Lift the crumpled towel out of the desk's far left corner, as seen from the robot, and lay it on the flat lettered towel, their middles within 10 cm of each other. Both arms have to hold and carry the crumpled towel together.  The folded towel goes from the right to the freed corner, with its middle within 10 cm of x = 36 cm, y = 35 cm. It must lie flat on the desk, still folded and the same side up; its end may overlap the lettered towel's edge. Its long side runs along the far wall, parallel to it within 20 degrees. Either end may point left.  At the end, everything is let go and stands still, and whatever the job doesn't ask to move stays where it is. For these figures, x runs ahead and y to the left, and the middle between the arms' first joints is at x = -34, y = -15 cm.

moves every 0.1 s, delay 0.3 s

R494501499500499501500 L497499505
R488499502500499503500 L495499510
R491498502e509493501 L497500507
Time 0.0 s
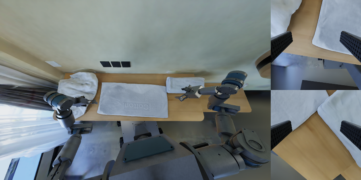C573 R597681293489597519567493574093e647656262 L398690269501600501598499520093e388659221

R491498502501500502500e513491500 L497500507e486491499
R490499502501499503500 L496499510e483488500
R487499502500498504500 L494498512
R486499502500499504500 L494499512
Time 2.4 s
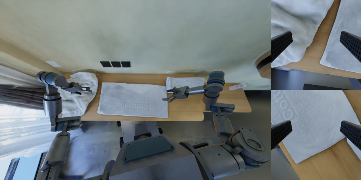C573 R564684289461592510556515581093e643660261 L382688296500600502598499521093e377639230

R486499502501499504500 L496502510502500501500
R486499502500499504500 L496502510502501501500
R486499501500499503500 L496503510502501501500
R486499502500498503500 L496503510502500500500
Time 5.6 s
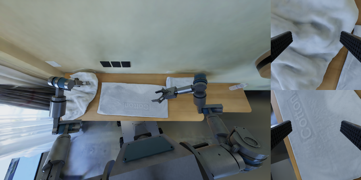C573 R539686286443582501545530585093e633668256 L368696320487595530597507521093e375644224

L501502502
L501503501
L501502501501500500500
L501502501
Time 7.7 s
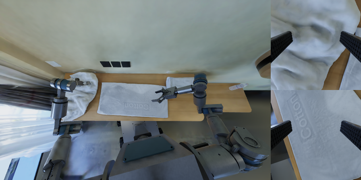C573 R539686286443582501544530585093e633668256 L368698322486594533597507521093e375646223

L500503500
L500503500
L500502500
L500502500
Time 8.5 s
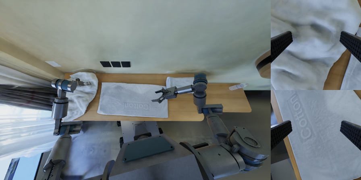C573 R539686286443582501544530585093e633668256 L368700322486594533597507521093e375647222

L500502500
L500503500
L500503500
L500503500
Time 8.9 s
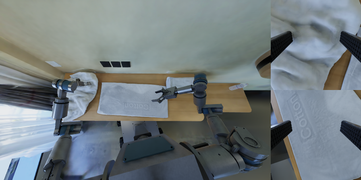C573 R539686286443582501544530585093e633668256 L368701322486594533597507522093e375647222

L500502501
L500502501
L500502500
L500502500
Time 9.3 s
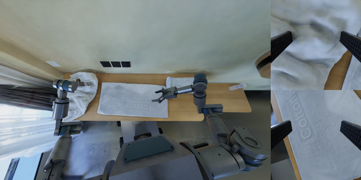C573 R539686286443582501544530585093e633668256 L368702322486594533597507522093e375648222

L500502500
L500503500
L500503500
L500503500
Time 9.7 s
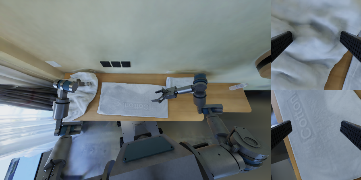C573 R539686286443582501544530585093e633668256 L368703322486593533597507522093e375648221

hold
L500502500
L500500500
L500500500
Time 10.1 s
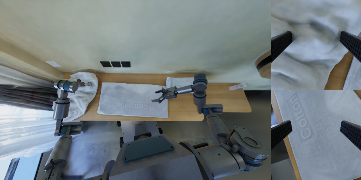C573 R539686286443582501544530585093e633668256 L367704322486593533597507522093e375649221

L500500500
hold
L501500500500500500460
L500500500500500500460
L500500500500500500460
L502501499500500499460
L503502499500500499460
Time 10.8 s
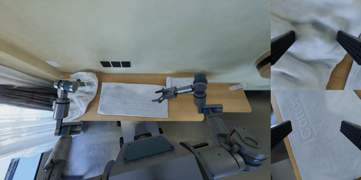C573 R539686286443582501544530585093e633668256 L366703323485593533597508522075e375649221

L506505497499500498464
L502501498499500499480
L506505495498501499488
L503501498499501500488
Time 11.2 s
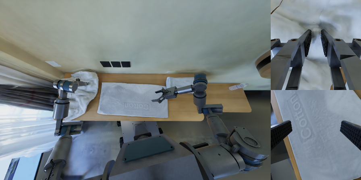C573 R539686286443582501544530585093e633668256 L366702324485593535597507523016e375648221

L501501498499500500488
hold
hold
hold
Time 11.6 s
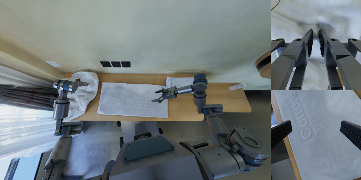C573 R539686286443582501544530585093e633668256 L367702323485593534597507523012e376649222

hold
hold
hold
hold
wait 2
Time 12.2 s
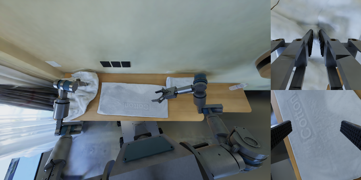C573 R539686286443582501544530585093e633668256 L367702323485593534597507523012e376648222

hold
L500500500
hold
L500499499
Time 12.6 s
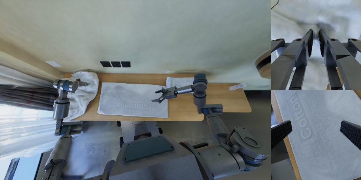C573 R539686286443582501544530585093e633668256 L367702323485593534597507523012e376648222

L501499499
hold
hold
hold
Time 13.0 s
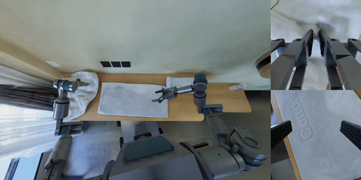C573 R539686286443582501544530585093e633668256 L367702323485593533597507523012e376648222

hold
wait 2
R496500498499501501500 L500494500501500499490
R492500497498502502500 L499488499501500497490
R492500498498502502500 L499488499
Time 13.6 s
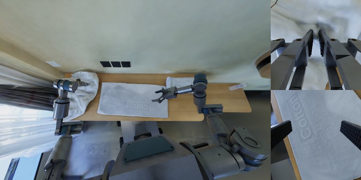C573 R539686286443582501544530585093e633668256 L368702323485593533597507523012e376648222

R492500498497502502500 L499488500501500498490
R491499498497503503500 L500486500501500497490
R491499497497503503500 L499485499501499497490
R491500497497503503500 L499485500501500497490
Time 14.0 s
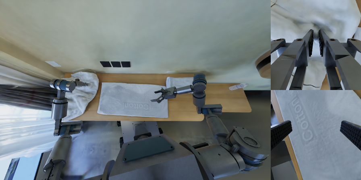C573 R537685286441581501546532583093e632669256 L368700322489594533597504522011e375647222

R491500497497503502500 L500486500501500497490
R491500497497503502500 L500485500501500497490
R492499498498502502500 L499487500501500497491
R492500498498502502500 L499487500501500497491
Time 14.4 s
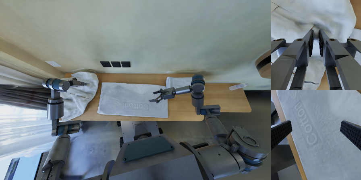C573 R533685285438578500548538579093e631671254 L368694321493594534597500523010e373645222

R491500498497503503500 L500486500501500497491
R490500497496503503500 L500485500501500497491
R490499497497503503500 L500485500501500497491
R490499497497503503500 L500485500501500497491
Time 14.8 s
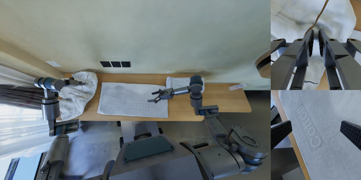C573 R530685284435576500550542576093e629672252 L367689320497594534597495523010e372643223

R491500497497503502500 L500485500501500496491
R491500497497502502500 L500484500501500496491
R493500498498502502500 L500488501
R491499498497503503500 L504489501501499498491
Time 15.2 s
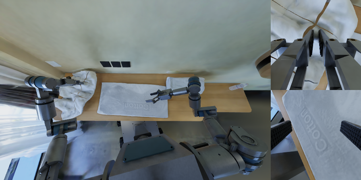C573 R525685283432574499551548571093e627674250 L367683320501594535597491522010e371640224

R489499497496503503500 L507489500501499497491
R488500496496503503500 L509488500501500497491
R488500496496504503500 L509487500501500497491
R488499496496504503500 L509487500501500497491
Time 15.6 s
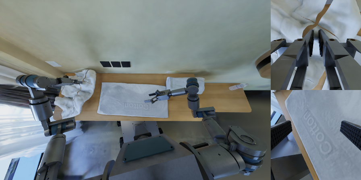C573 R522684282430571499552553567093e625676248 L368678319504593536596487523010e370638224

R488499497497503503500 L508488500501500497492
R489500497497503503500 L510491500501500497492
R490500497497503503500 L513494500
R491500497497503503500 L514495500500500498492
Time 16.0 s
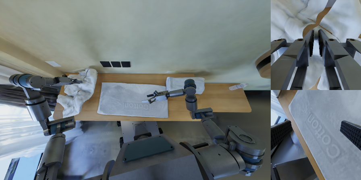C573 R517684280427568499553559561093e623678245 L371673319508593537596482523009e371636225

R491499497497503503500 L514495500501500497492
R490499497497503503500 L514495500
R490500497497503502500 L514496500500499498492
R491500497496503502500 L514495500500499498492
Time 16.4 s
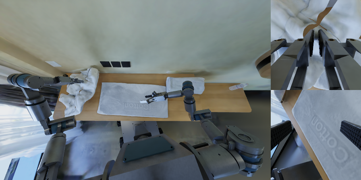C573 R513684279424564499553564556093e621680242 L376671319512592537595479522009e372637227

R493500498497502502500 L510496500
R493500498498501502500 L511497500501500498492
R492500498498502502500 L513496500
R491499498497503503500 L514496500501500498492
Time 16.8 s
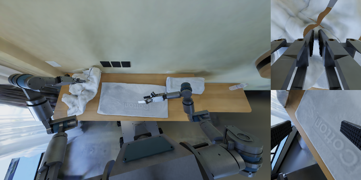C573 R509684278422562499553568551093e619681239 L381669318514592537595477522009e373637227

R491499497497503503500 L514496500501500498492
R491500497497503503500 L515496500500499498492
R490500497497503502500e491504489 L515496500500499498492
R490500497497503502500e490504490 L514496500501500498492
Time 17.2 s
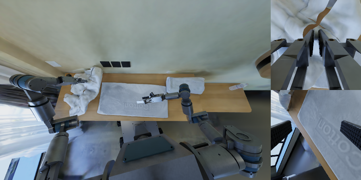C573 R506684278419559500552571547093e618682237 L386668318516591538594475521009e375638228

R492499498497502502500 L512497500
R493500497497502502500 L512497500500499498492
R491499497497503503500 L513496500500499497492
R490499497497503503500 L514495500
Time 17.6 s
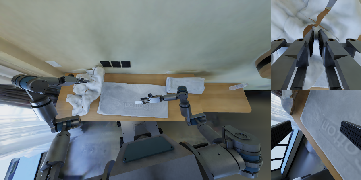C573 R501683276417556501551575541093e614684232 L393666318518590539594472521009e377640229

R491500497497503503500 L515496500501500498492
R491500498497503502500 L515496501
R491500497497502502500 L514496500501500498492
R490499497497502503500 L514495500
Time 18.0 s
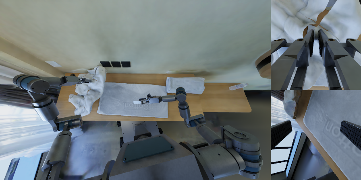C573 R498683275415553502550579536093e613685229 L398665318521590539593469521009e379640230

R492500498497502502500 L512497500500499498492
R492500497497503502500 L512497500
R491499497497503503500 L513496500501500498492
R490500497497503503500 L514496500501500497492
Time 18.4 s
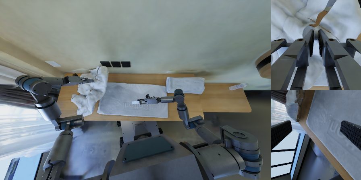C573 R494683275413550503548582531093e611686225 L403664317523589540592467521009e381641231

R489500497497503503500 L514496500
R489500496496503503500 L515495500500499498492
R490499497496503503500 L515495500
R491499497497503502500 L513496500501500498492
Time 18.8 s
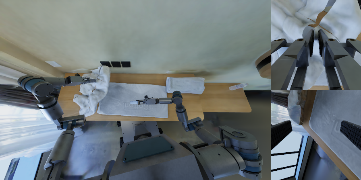C573 R491682274412547504546585526093e609686221 L409663317525588540591465520009e384642232

R489500496497503503500 L511497500
R487500496496504504500 L509498500500499498492
R487499496495504504500 L508497500
R487499496496504503500 L507497500
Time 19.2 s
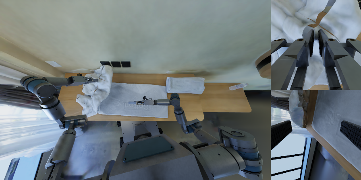C573 R486682272410543506544588518093e606687216 L415661317527587541590462520009e386643233

R488499497496504503500 L507497501501500499492
R490500497497503503500 L506498501
R492500497497502502500 L503499501
R492500497497502502500
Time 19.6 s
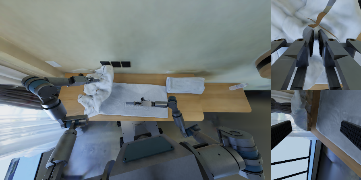C573 R481682271408539509540591511093e603687210 L418660317528587541590461521009e388643234

R492499498498502502500
R493500498498502502500
R494500498498502502500
R495500498498502501500
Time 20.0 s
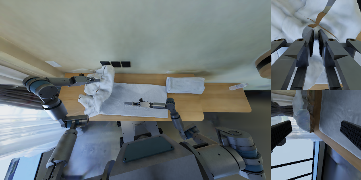C573 R477681270407536511537593506093e601687205 L420660317529586541590460520009e388643234

R495500499498501501500
R496500499498501501500
R496500499498501501500
R496499499499501501500
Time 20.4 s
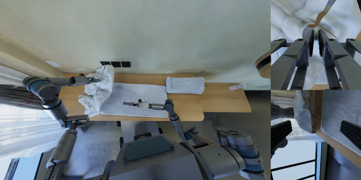C573 R474682269407534513535594502093e599687202 L420660317529586541590460520009e388643234

R497499499499501501500e496499492
R497500499 L501500500
R498500499499501501500
R498500499
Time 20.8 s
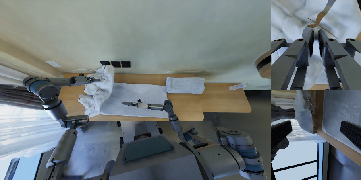C573 R473681269407533513533594499093e598686201 L420660317529586541589460520009e388643234

hold
R498500500499501501500
R498500500
R497500499
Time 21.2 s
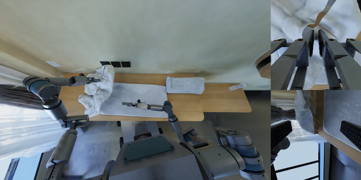C573 R472681269406532514532595498093e597686199 L420660317529586541589460520009e388643234

R497500499499501501500
R498500499
R498500499
R498500500
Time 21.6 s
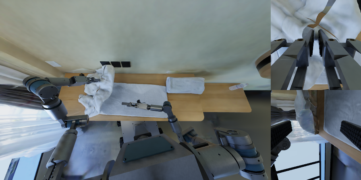C573 R471681269406532515531595497093e596686198 L420660317529586541589460520009e388643234

R498500500499501501500
R498500499 Le505501502
Le505501502
Re504501504
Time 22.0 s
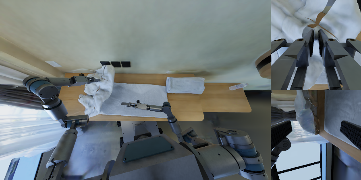C573 R470681268406531515531595496093e596686197 L420660317529586541589460520009e388643234

Re504501505
hold
hold
hold
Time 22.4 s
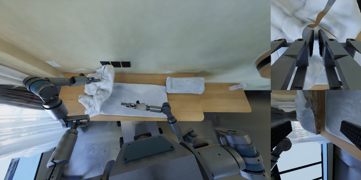C573 R469681267406530515530595494093e596686196 L420660317529586541589460520009e390644235

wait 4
R495498503
R490497505
R490497505
R489497505
R488497505
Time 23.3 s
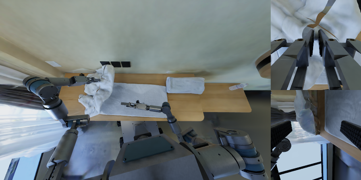C573 R468681268406531515530595494093e595686197 L420660317529586541589460520009e390644235

R487496505e495500515
R487496506e496501517
R487495506
R488496506
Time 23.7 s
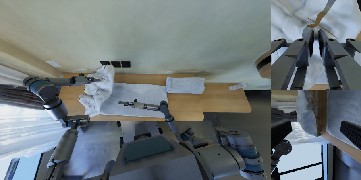C573 R463680270406530515530595494093e591685201 L420660317529586541589460520009e390644235

R490497505
R489497505e497500515
R487497505e498500518
R487497506
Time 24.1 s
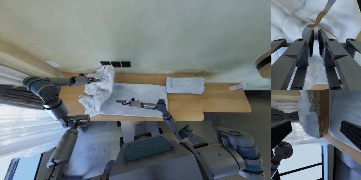C573 R459679273406531515530595494093e589685205 L420660317529586541589460520009e390644235

R487497505
R487496505
R487496506e496498518
R487496506e498498520
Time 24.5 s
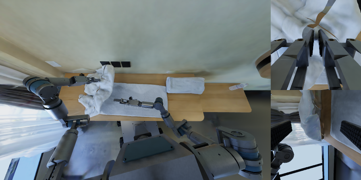C573 R454678275406531515530595494093e587685211 L420660317529586541589460520009e390644235

R492498504
R492500503
R489501503
R486500503e497497516
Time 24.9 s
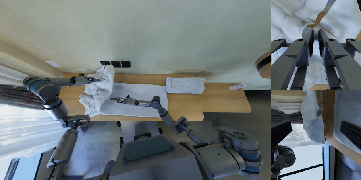C573 R448676277406531515530595494093e585684216 L420660317529586541589460520009e390644235

R486500504e498497519
R487501505
R490501503
R489501502
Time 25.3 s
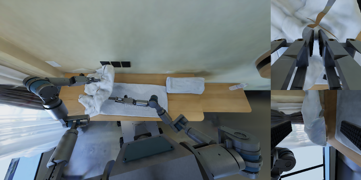C573 R443677278406531515530595494093e583683220 L420660317529586541589460520009e390644235

R488503502e498497514
R488503501e500497516
R489503502
R490503502
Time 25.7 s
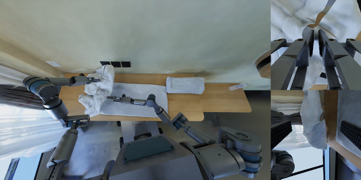C573 R439678280406531515530595494093e581682224 L420660317529586541589460520009e390644235

R492502501
R492502501e500497513
R492502501e502497515
R494502502
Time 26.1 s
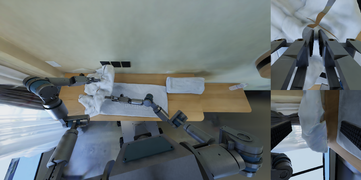C573 R435679281406531515530595494093e580681228 L420660317529586541589460520009e390644235

R494502501
R494502500
R495501500e500497511
R496501501e502497513
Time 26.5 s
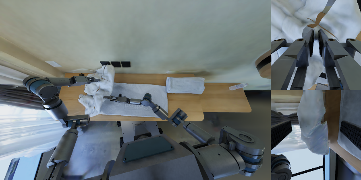C573 R432680281406531515530595494093e580680231 L420660317529586541589460520009e390644235

R496501502
R496502501
R497501500
R497501500e501497509
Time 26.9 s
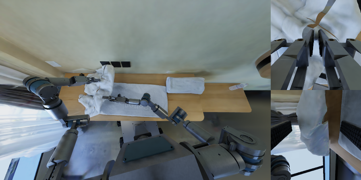C573 R429681281406531515530595494093e580679234 L420660317529586541589460520009e390644235

R497501500e502497511
hold
R499500501
R498501500
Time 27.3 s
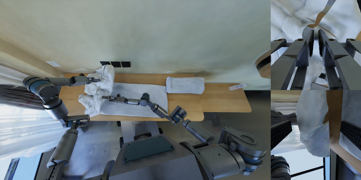C573 R428681281406531515530595494093e580679236 L420660317529586541589460520009e390644235

R498501500
R498500500e502497510
R498500500e502496512
R498501501
